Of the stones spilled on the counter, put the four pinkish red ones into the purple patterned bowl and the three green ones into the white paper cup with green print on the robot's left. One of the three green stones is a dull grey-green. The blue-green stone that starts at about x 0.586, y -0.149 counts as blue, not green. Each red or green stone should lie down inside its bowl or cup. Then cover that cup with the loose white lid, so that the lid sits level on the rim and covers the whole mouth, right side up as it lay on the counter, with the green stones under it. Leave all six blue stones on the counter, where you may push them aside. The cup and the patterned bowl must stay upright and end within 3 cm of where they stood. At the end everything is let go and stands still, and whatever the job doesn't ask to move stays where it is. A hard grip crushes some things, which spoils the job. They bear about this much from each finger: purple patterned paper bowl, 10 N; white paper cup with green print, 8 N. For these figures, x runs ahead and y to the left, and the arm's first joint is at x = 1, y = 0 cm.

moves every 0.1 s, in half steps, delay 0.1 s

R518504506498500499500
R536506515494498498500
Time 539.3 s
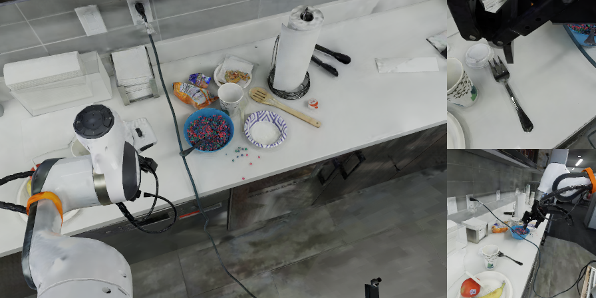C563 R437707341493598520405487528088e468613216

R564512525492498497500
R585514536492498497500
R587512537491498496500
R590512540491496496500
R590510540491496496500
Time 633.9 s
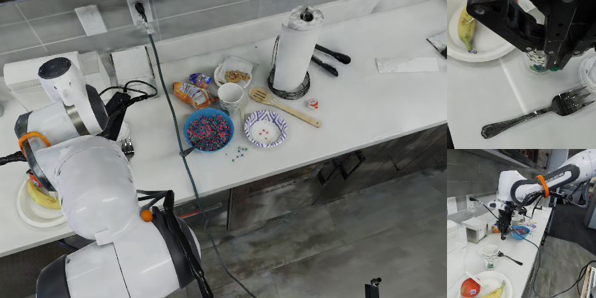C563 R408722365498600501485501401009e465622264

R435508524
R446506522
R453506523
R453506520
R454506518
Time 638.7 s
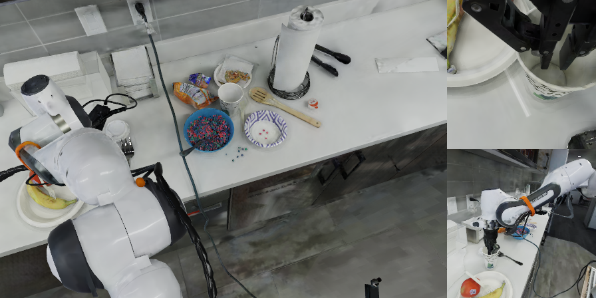C563 R390742368500600500483500401017e459634279

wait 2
R501470498
R501444498
R506400499
R508364496
R535372493496498499500
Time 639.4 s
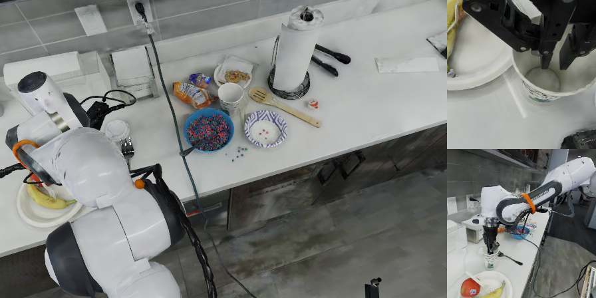C563 R390736369500600502483502402017e459632277

R560398493496492499500
R582428491494490498500
R594462490492488497500
R600482487492486497500
R600492482492484497500
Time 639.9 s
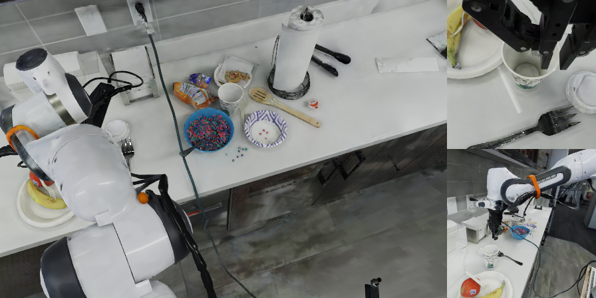C563 R402720373502600504485504401017e462627271

R576494479491488498500
R574492481493488500500
R578490483494486498500
R588490486496486499500
R572490487496488499500
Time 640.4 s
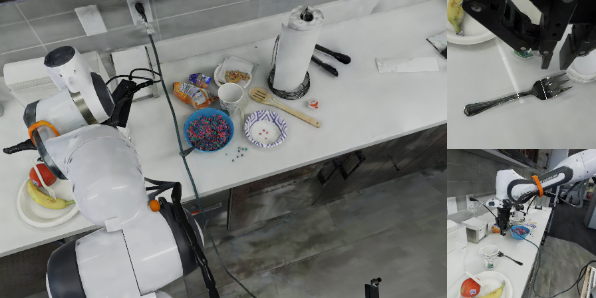C563 R418721373504600502491502400017e466624268

R574490488497488500500
R576490489497486500500
R584492490497486500500
R569492491499488502500
R569492494499488502515
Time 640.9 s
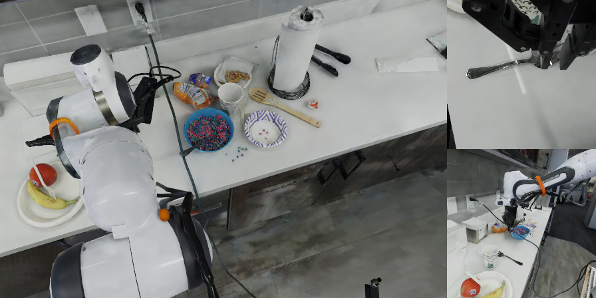C563 R434721374507600501497501400017e469623265

R572492494499486502515
R581492495500486500513
R566492495500488503505
R568492496500488503500
R571492495499486502500
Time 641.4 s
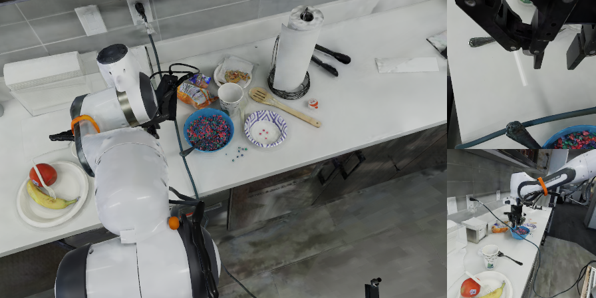C563 R449721375509600502502501400033e472621263

R580492497500486500500
R564492495499488502500
R568492496500486500500
R571492498500486500500
R580492500500484500500
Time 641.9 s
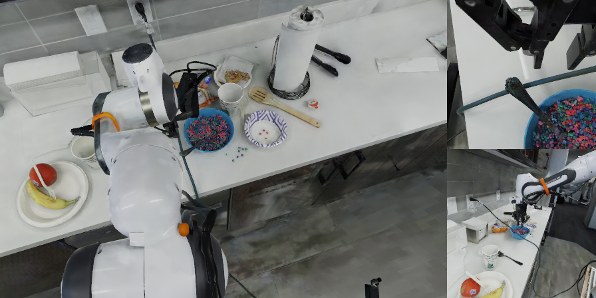C563 R464721376510599502507501400033e474621261

R566492499500486500500
R570494500500486500500
R574496501501486498500
R583496502501484498500
R569496501501486498500
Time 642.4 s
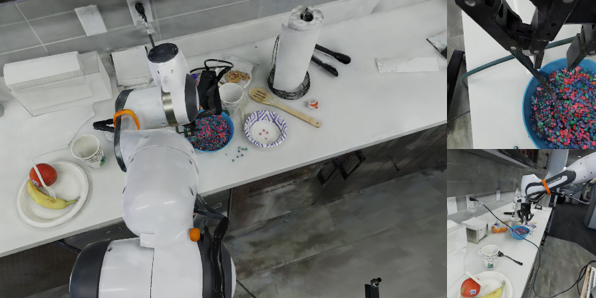C563 R479721378511599503513501401033e477621261

R572504501500486497500
R572512504500486497500
R581520505500484497500
R565520506500486497500
R566532509500486497500
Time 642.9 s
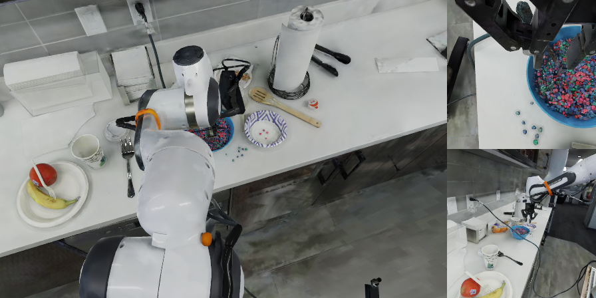C563 R494722378513599504518502402033e480621261

R566542512500484497500
R570550513500484497500
R554540511498486499500
R552546511500486497500
R546548512500484497500
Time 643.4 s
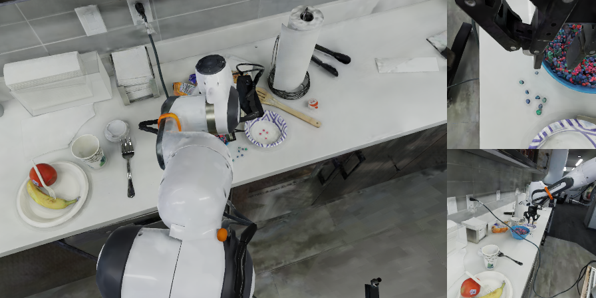C563 R506730379514599505523501403033e484623264

R543548512500484497500
R531538508498486499500
R527534507500486497500
R524528508500486497500
R521526508500486497500
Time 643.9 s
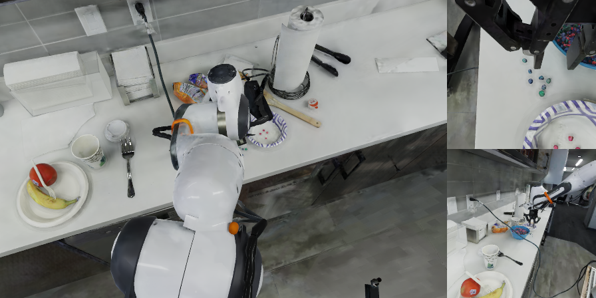C563 R513737380516599506529501404033e487626267

R520524507500488497500
R516522505498488499500
R515520504498490499500
R515518504498492499500
R516518505498492499500
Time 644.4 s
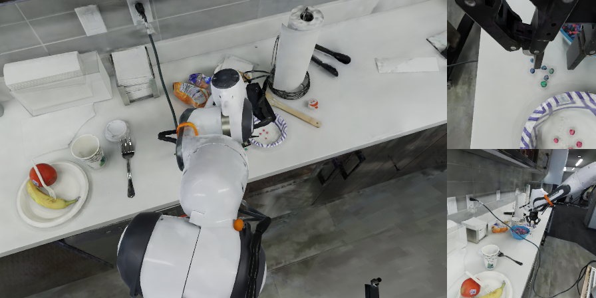C563 R516741380517598506533500406033e489627269

R515518506500492500500
R511514506500492500500
R508510506500494500500
R505506504498494499500
R502504504498494499500
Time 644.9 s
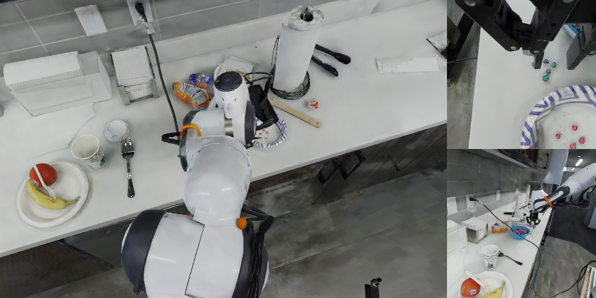C563 R518743381517598507534501406033e490628269

R502502504
R502502504
R502502504
R502502504
R501502506
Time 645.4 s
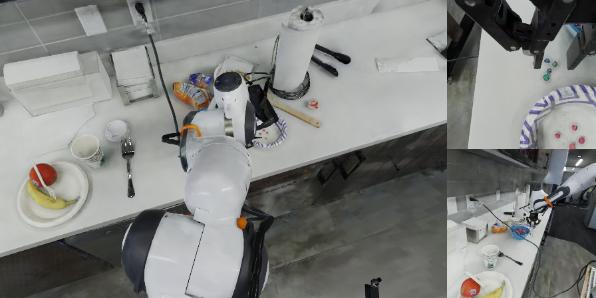C563 R518743380518598507536500407033e490628270

R501500506
R501498506
R501498506
hold
hold
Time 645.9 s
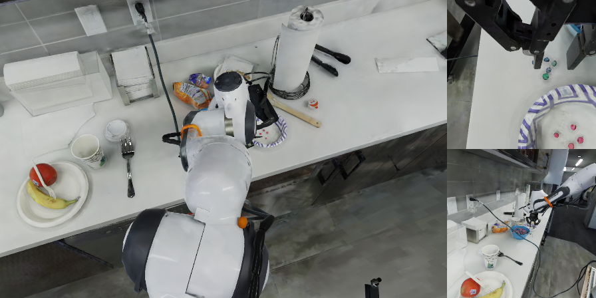C563 R518743381518598507536500407033e490628270

hold
hold
hold
hold
R501512498500502500487
R506526499501504498487
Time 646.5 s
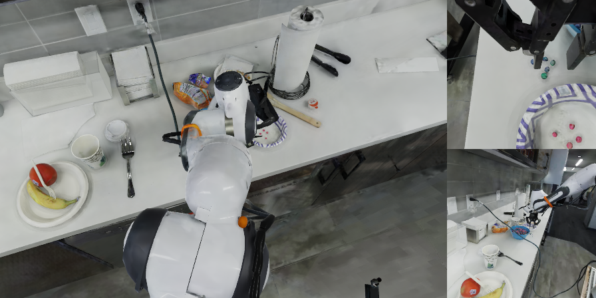C563 R518743381517598507536500407032e490629270

R507540500502506497489
R509550504502508497500
R509552504504508495500
R511548506504510495500
R509538504504508495500
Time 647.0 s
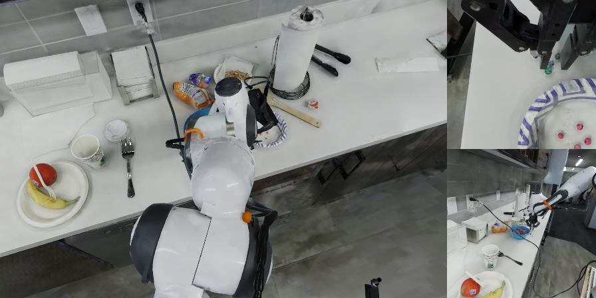C563 R520750381519598506535499406020e492631273

R508530506502506497500
R505522506504506498500
R504518508504506498500
R504516508504506498500
R504516508502504497500
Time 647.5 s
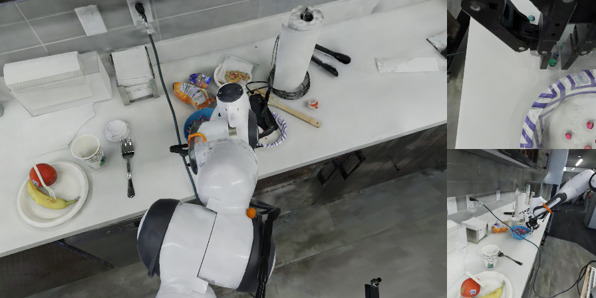C563 R521756381519598506534499406020e493633275

R504516508504504495500
R504514508504504495500
R502514507502504497500
R504512505502504497500
R504508505504506498500
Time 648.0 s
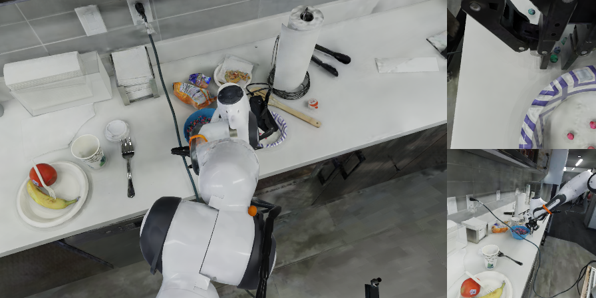C563 R521758382519598506534499406020e494635276

R504506505504504498500
R502506504502504497500
R501504506502504497500
R501504506502504497500
R501502506502504497500
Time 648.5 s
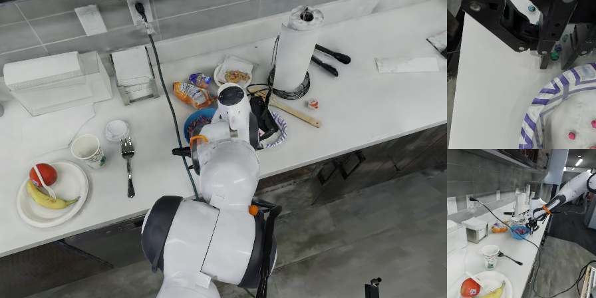C563 R521759382519598506534499406020e494635277

R502502504502504497500
R500502503502504497500
R500502503502504497500
hold
hold
hold
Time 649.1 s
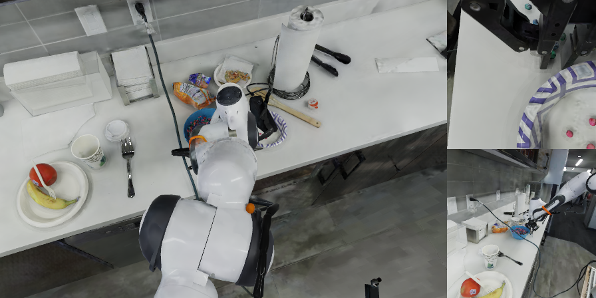C563 R522760383520598507533500406020e493635277

hold
R500502497
R500502497
R500502497
R500502497
R500502497500500500481
R500502497500500500481
R500502497500500500482
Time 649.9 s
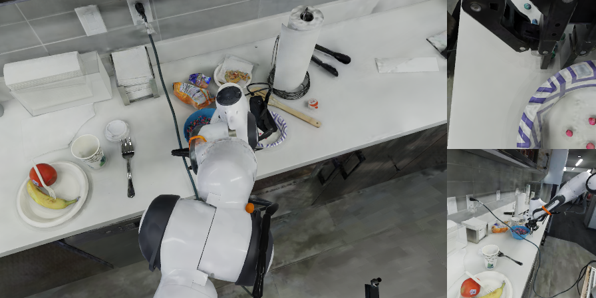C563 R522760383521598507532500405013e493635277

R496496495500500500492
R496496495500500500493
R496496495500500500493
R496496495
R496496495
R496496495
R496496495
R496496495
R496496495
R498496496
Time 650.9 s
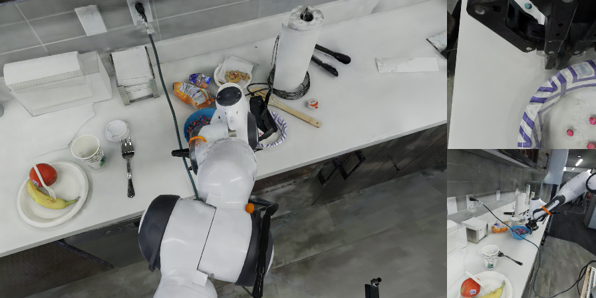C563 R522760382521598507532500405008e493635277

R500496497
hold
hold
hold
hold
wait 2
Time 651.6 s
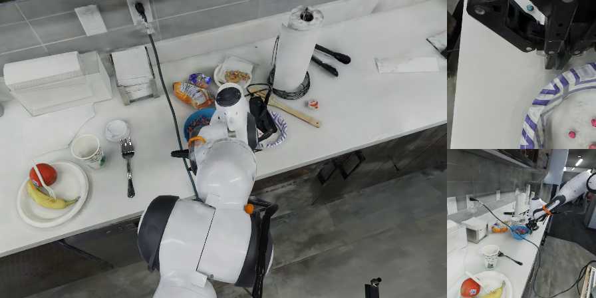C563 R522759382521598507532500405008e493635277

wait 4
R496486495
R494472491
R487438488
R479412482
R461384471
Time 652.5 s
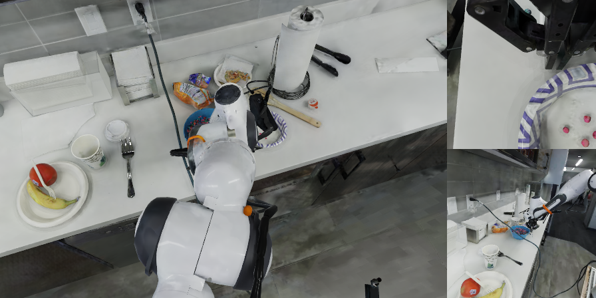C563 R521755383522597508532501405008e491632275

R449368462
R427374443495502506493
R411386429496506509493
R405414430496508509493
R407436434496508509493
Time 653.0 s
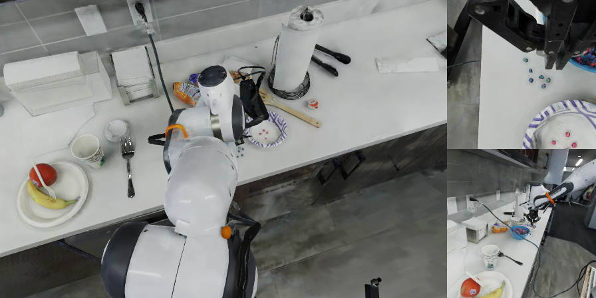C563 R510732378521598508529502404008e484623263

R411450442495510506493
R437470458495508506493
R431478469497510508493
R424482475497510508493
R410482478497512508493
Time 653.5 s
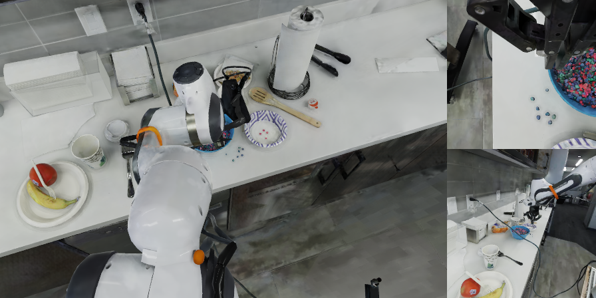C563 R497724371518598506525502403008e477618254

R426484482497510508493
R422484484497510508493
R420486488497510508493
R408488489497512508493
R424490491497510508493
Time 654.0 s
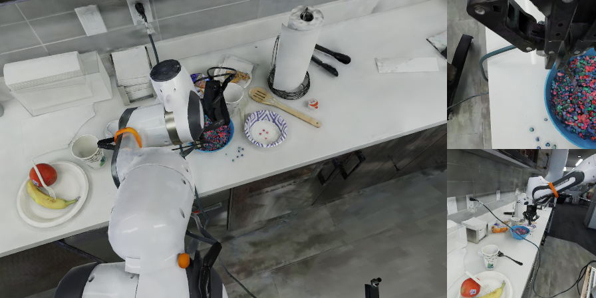C563 R482721369516599505519502402008e474617252

R420492493497510508493
R418492496497510508493
R406492500497512508493
R424492501497510508493
R419492505497510508493
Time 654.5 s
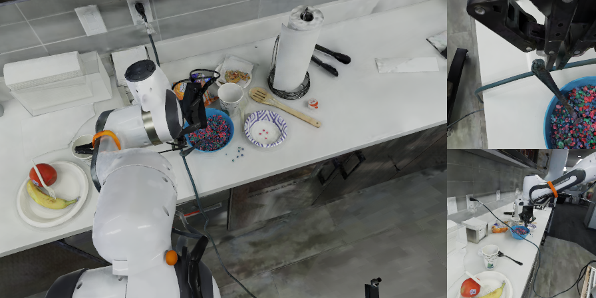C563 R468721367515599504513502401008e471617252

R417492508496510509493
R404494511496512509493
R420496513496510509493
R415498514494510511493
R411500516494510511493
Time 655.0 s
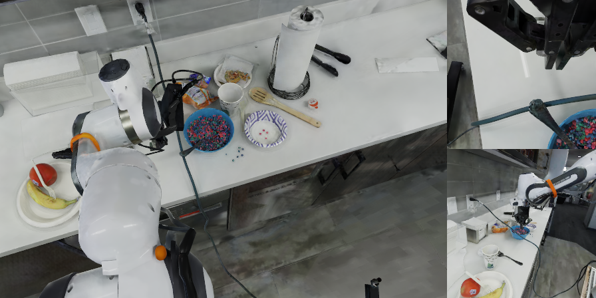C563 R454720367513599504508503400008e469617252

R401500516494512511493
R418500516494510511493
R414500516494510511493
R411498516494510511493
R399498515494512511493
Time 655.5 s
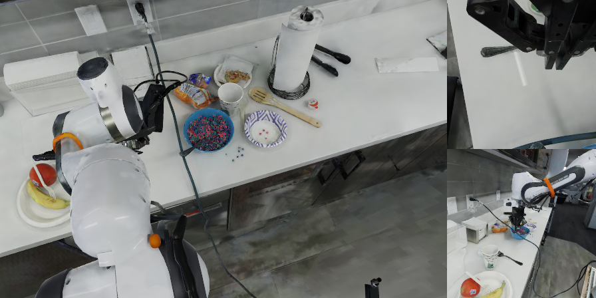C563 R440720367510599504502504400008e468618256

R418498514493508510493
R415500514493510510493
R412502514493510510493
R401504516493512510493
R418504514494508508493
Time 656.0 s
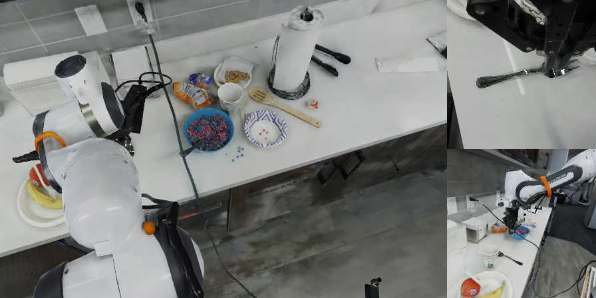C563 R425720368507600503496504400008e466620260

R415506514494510508493
R413510513494510508493
R408512514494512508493
R404516511494512508493
R412518512495512506493
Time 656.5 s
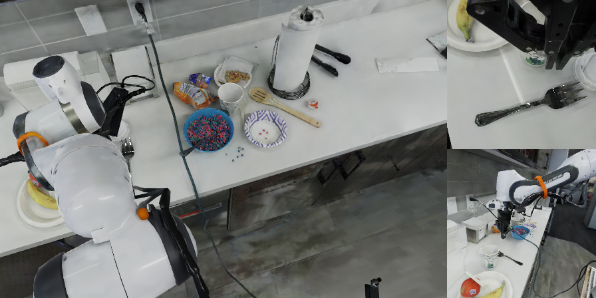C563 R410722367503600503490503401008e464623264

R423518513495512506493
R448512516495508504493
R458512516496504502493
R462510517
R465512514
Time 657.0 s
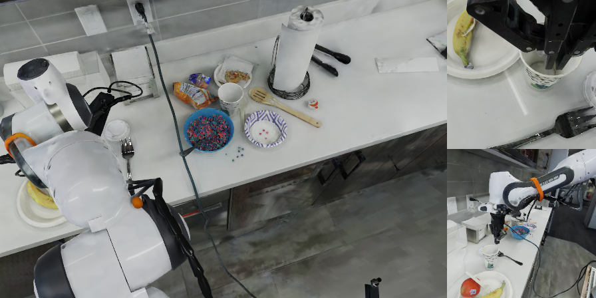C563 R398724366500600501484501401008e461626269

R466510512
R470510513
R475508514
R476508515
R478508513
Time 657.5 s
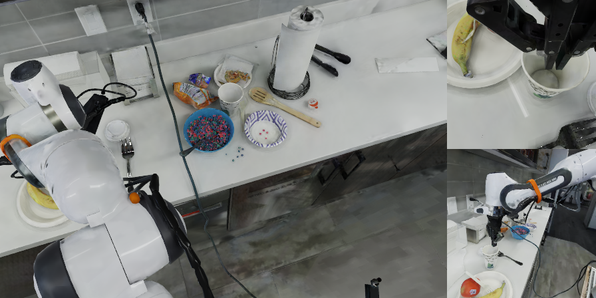C563 R393726366499600501484501401008e460627271

R478508513
R483508512
R488506513
R492504514
R493502512
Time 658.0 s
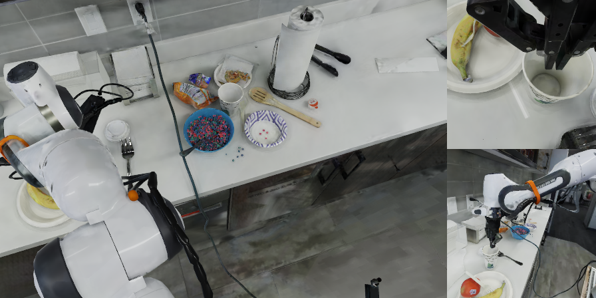C563 R391727366499600501484501401008e459628272

R493502512
R494502511
R494502511
R496504509
R496502505
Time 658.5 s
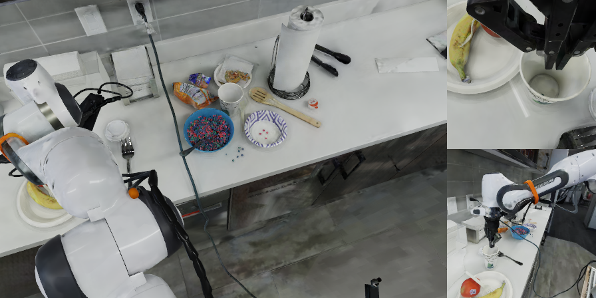C563 R391727367500600500484500401008e459629273

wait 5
R504498498
R504498498
R504498498
R504498498
R504498498
R504516498
R504532498
R502552497
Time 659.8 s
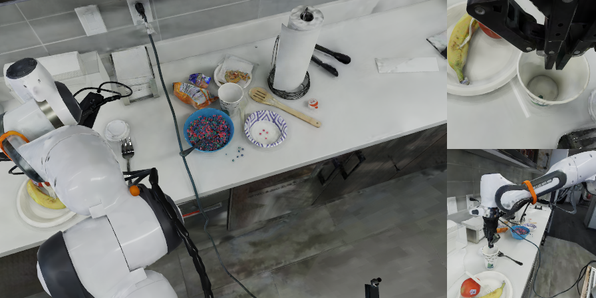C563 R390727368500600500484500401008e458630275

R500570500
R496574505
R496572509
R496560509
R494548508505502504493
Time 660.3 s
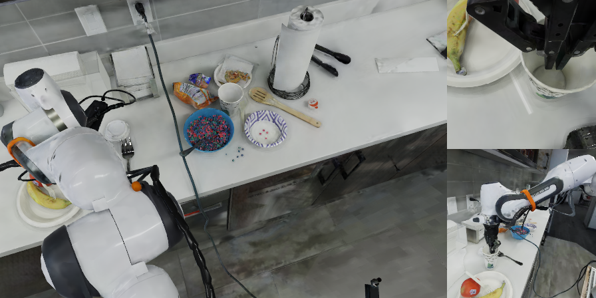C563 R391737367502600498484498401008e458632277

R494532508505502504493
R492522507505502504493
R494516508505500504514
R494514508505500504509
R494514508505500504509
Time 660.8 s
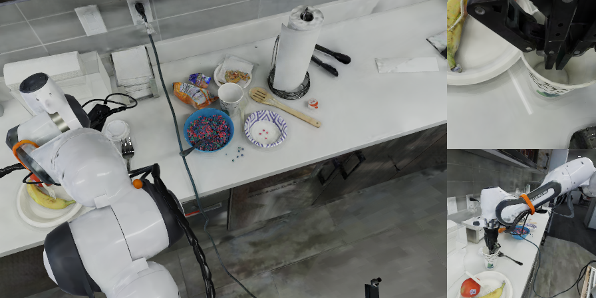C563 R391740367501600498483498401012e458633278

R495514506
R496512505
R498508503
hold
hold
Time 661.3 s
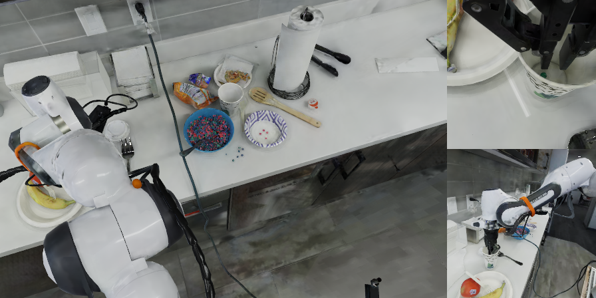C563 R390742368500600500483500401017e458633278

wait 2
R500472500
R500446500
R503402500
R506366495
R533372489496504502500
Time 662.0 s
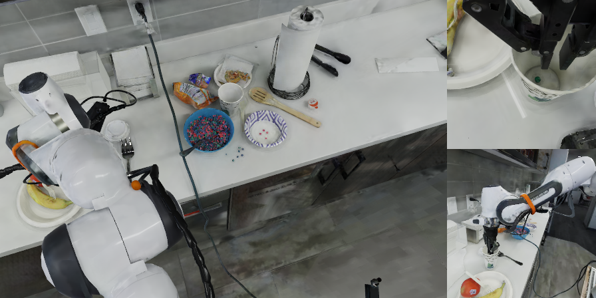C563 R390736370500600502483502402017e458632277

R557396487495504504500
R580426487495506506500
R597460487495508506500
R606482482495510506500
R606494482497510508500
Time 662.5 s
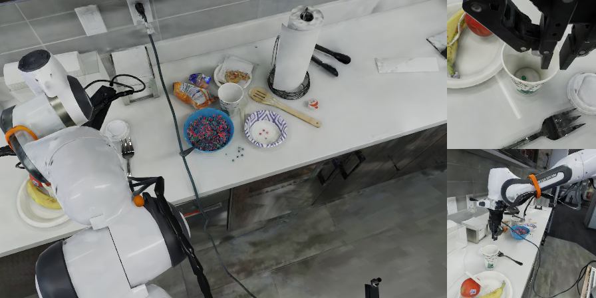C563 R401720372498600504477504403017e462626269

R579496481500506507500
R576496482501506508500
R578494483501508508500
R588492486501510508500
R574492485501508508500
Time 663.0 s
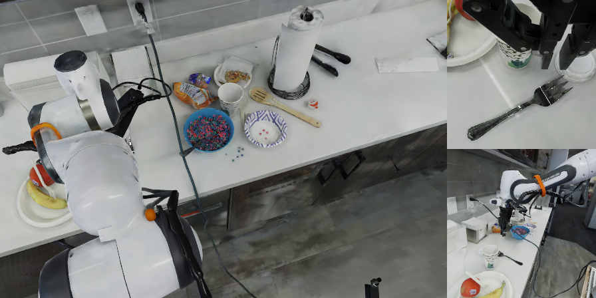C563 R417721372496600505469503405017e466622264

R575492486501508508500
R577492487503508510500
R586494489503508510500
R570492487504506508500
R571492488504506508516
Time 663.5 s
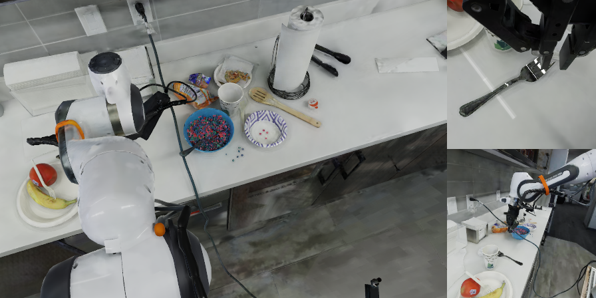C563 R433721373493599507461504408017e469620259

R574492488503508510516
R583494489503510510514
R567494490503506510505
R569494491503506510500
R570494493503508510500
